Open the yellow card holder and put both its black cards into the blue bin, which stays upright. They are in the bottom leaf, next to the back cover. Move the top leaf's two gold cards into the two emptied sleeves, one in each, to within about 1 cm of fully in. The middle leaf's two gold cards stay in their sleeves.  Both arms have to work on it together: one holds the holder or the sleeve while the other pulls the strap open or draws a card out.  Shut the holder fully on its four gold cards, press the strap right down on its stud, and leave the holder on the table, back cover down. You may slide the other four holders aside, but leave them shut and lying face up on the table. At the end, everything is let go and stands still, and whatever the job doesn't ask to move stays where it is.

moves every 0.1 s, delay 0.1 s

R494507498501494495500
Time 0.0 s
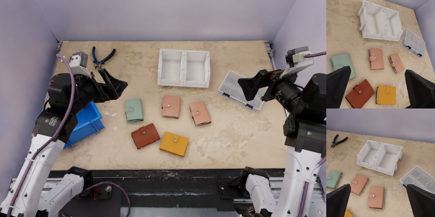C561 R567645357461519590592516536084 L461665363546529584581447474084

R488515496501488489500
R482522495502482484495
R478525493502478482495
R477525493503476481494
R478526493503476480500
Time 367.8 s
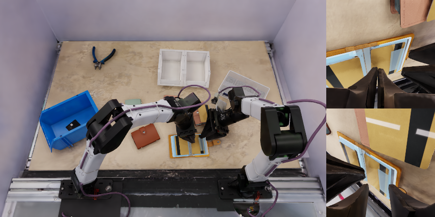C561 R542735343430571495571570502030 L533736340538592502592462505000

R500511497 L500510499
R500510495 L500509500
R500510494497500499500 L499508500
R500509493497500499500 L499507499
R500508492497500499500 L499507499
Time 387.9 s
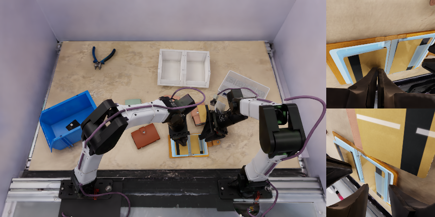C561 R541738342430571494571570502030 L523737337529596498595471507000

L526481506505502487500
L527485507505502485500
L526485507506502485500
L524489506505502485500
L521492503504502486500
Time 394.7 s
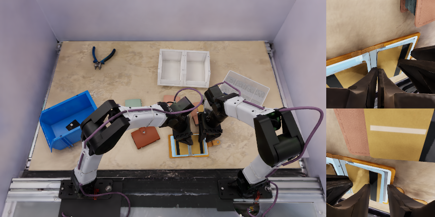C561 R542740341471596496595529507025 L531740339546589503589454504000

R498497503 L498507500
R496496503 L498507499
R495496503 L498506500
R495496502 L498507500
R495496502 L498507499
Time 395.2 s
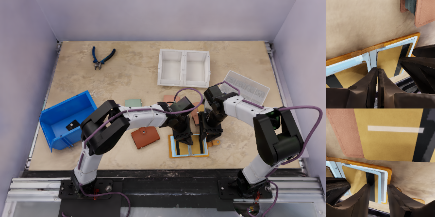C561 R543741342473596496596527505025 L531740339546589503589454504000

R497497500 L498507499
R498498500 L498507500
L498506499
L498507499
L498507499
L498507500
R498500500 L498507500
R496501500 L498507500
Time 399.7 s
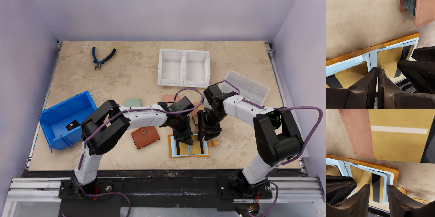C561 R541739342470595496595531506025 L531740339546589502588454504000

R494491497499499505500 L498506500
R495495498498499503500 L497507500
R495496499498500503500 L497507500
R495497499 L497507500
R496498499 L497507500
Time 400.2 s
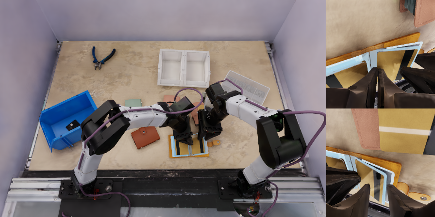C561 R540737342467594496594534506025 L531740339546589502588454504000

R496499499 L497507500
R496499499 L497507500
R496498499499500506500 L497507500
R496496499499500510500 L497507500
R495494499498500514500 L497507500
R496495499499500516500 L497507500
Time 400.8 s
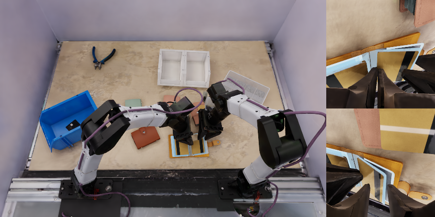C561 R540735342462592495592538505026 L531739339546589502588453504000

R496496499500499517500 L497507500
R497498499500499517500 L497507500
R497498499501498517500 L497507500
R497497500501498517500 L497507500
R497498500501498517500 L497507500
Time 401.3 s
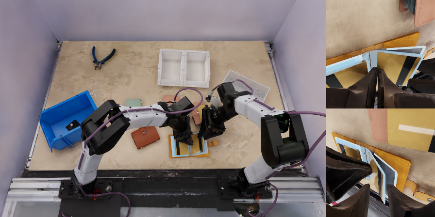C561 R539732342443582494582557502025 L531739339546589502588453504000

R498499500501498517500 L497507500
R498501499501499516500 L498507500
R499503499500499515500 L498507500
R502507499500499512500 L498506500
R503509499500499511500 L499503500
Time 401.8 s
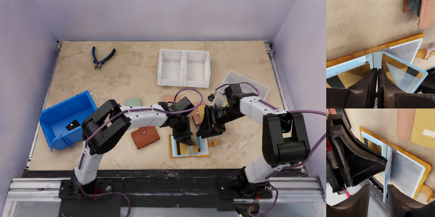C561 R536727342425566494566575503025 L531740339546589501589454504000

R505511499500499506500 L499503500
R505513499 L499503500
R506514499 L499503500
R506515499500499496500 L499503500
R507516499500500495500 L499503500
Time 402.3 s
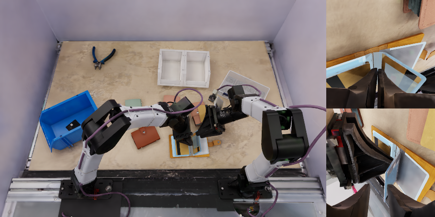C561 R535725342418556493556583503025 L531740339546589501589454504000

R507517499500500495500 L499503500
R507516499500500495500 L499503500
R507515499500500494500 L499503500
R505514499501499494500 L499503500
R505513499501499494500 L499503500
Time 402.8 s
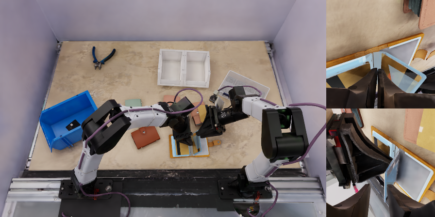C561 R536726342417555494555583501024 L531740339546589501589454504000

R505513499501499494500 L499503500
R505509499501499494500 L499503500
R505505500501499494500 L499503500
R505501499501499494500 L499503500
R505498499501499494500 L499503500
R506497500501499493500 L499503500
R508497501502499491500 L499503500
R509498501502499490500 L499503500
R509499503502500490500 L499503500
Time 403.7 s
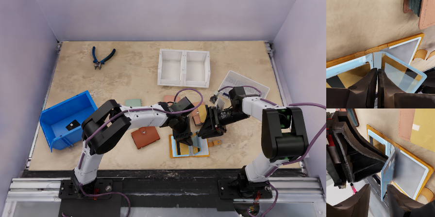C561 R537727342419558493558581502024 L531740339546589501589454504000

R508498504503500492500 L499503500
R506499504503500492505 L499503500
R504500504503500492505 L499503500
R503502504503500491500 L499503500
R502501505503500492500 L499503500
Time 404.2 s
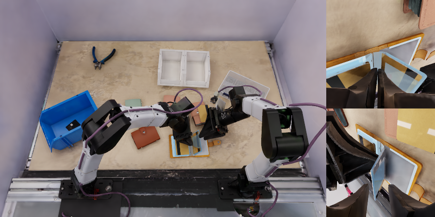C561 R539730341424564492564577502029 L531740339546589501589454504000

R501498504502501494500 L499503500
R501496505502501496500 L499503500
R501495505501502496500 L499503500
R501495505502501496500 L499503500
R501495505502501496500 L499503500
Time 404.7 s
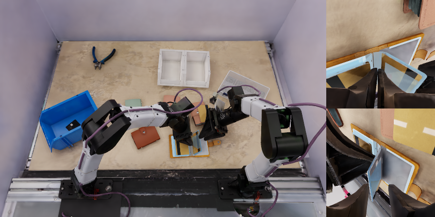C561 R539731341426567492567574503029 L531740339546589501589454504000

R501495505502501497500 L499503500
R501496504 L499503500
R500496502 L499503500
R500497500 L499503500
R499498500 L499503500
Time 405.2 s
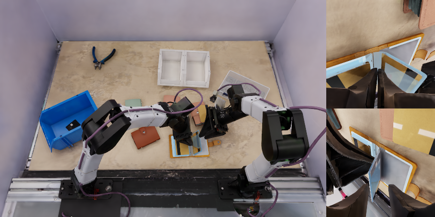C561 R540730342428570494569572504029 L531740339546589501589454504000

L499503500
L499503500
L499503500
L499503500
R495499499499501500500 L499503500
R491498500 L499503500
R488499500499501498500 L499503500
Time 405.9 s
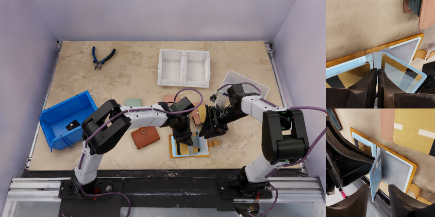C561 R539730343428570494569572503029 L531740339546589501589454504000

R487501501500501497500 L499503500
R487504503501502496500 L499503500
R488507505502502495500 L499503500
R493507506502502496500 L498497500
R497507505502502497500 L497492500
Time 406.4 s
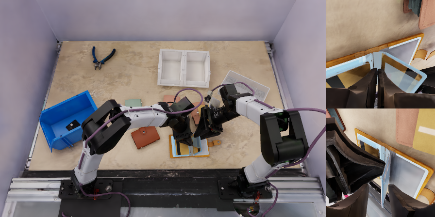C561 R534729342430571492571570502029 L531740339546589501589454504000

R501506504501502498500 L496487500
R501505503 L495481500
R501505502 L490474499
R502505501 L486467499
R501505501 L473463497501501497500
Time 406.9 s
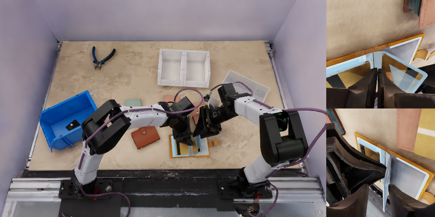C561 R534730343431572494572569502029 L530740339544590502590456505000

R501504500 L462461497501501492500
R501503498 L461466495501501491500
R497501497499500497506 L457472497501501489500
R494499497499500495506 L460476497501503486500
R490496497499500493500 L457479493501504485500
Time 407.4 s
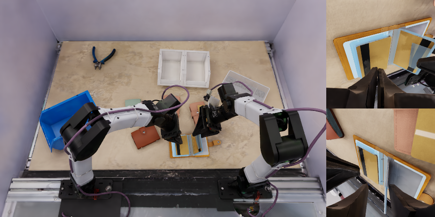C561 R533731343432574495574568503033 L517733337547588504588453507000

R487493499500500493500 L457477493502504483500
R485489502501501493500 L459474494503505482500
R484486505502501493500 L461475493503506482500
R479487505502502493505 L474478494503506485500
R474488504502502492505 L487483493502506489500
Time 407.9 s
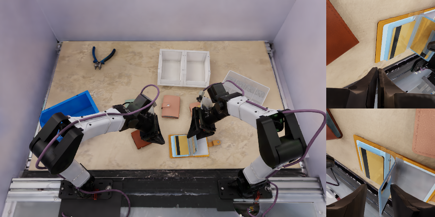C561 R528731342439579493579561504035 L500729336558581505581442509000

R470491502501502493500 L498487492502507492500
R468494503501503494500 L500489493501506494500
R479492505500504497500 L500490493501505494500
R489490506500504499500 L499491493501504495500
R506486506500504504492 L499492494501503496500
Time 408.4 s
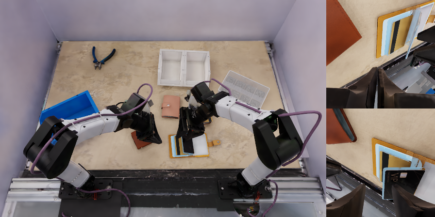C561 R518728340445583493583556506039 L498727336563578504578437505000

R518483504500503508492 L499493497501502497500
R528486500500502512486 L499496500
R530490493500499514492
R526495488499496513494 L499502501
R514496489499494511500 L499502500
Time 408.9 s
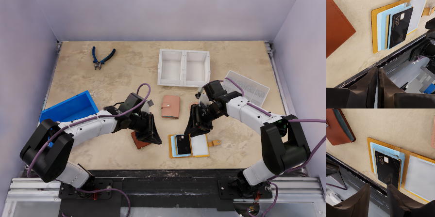C561 R526726342438579498579562499024 L498725335566575503575434502000

R510495490500494510492 L499502500
R509495490500495510492
R511496490500496509494
R510495491500497509500
R508494492500496508500
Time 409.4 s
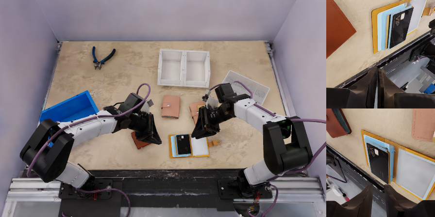C561 R531726341432573496574568500016 L498725335566575503575434502000

R507494492500496508500
R507494492500497508500
R507495492499497508500
R504495492499497507500
R501494493499497506500
